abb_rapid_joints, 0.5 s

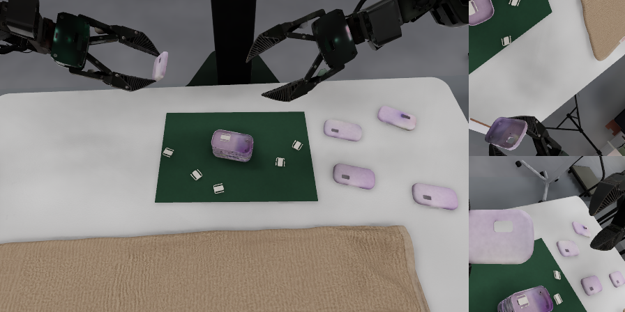R joints -64 -83 90 -115 -71 18 48, 308 -164 164, -5 87 -48, 84 -23 -50, 47. L joints -68 67 -87 -118 102 28 -13, 361 26 184, 10 -88 -47, -64 -42 64, 62. Camera 715 -23 559, -47 1 -88, 4 100 -1
T_ROB_R: MoveAbsJ [-64.1,-82.6,89.6,-114.9,-71.0,17.7,48.1], vmax, fine, tool0;
T_ROB_R: g_MoveTo 46.5;
T_ROB_L: MoveAbsJ [-67.9,67.5,-87.2,-118.3,101.7,28.3,-13.1], vmax, fine, tool0;
T_ROB_L: g_MoveTo 61.7;

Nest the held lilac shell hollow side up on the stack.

T_ROB_R: MoveAbsJ [-51.1,-74.6,82.8,-112.8,-78.7,9.1,45.6], vmax, fine, tool0;
T_ROB_R: g_MoveTo 36.2;
T_ROB_L: MoveAbsJ [-61.2,71.0,-89.0,-114.9,92.2,14.9,-33.5], vmax, fine, tool0;
T_ROB_L: g_MoveTo 62.3;
